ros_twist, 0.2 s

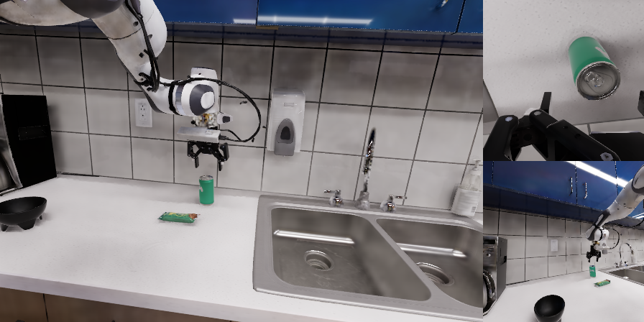R 737 -136 142, 21 -2 -98, 10 100 0, 86. Camera -77 -346 382, 97 11 -24, 13 -99 6

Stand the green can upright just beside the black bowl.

twist: {linear: {x: 0.004, y: 0.019, z: -0.074}, angular: {x: 0.00, y: 0.00, z: 0.00}}
gripper: {position: 0.087}
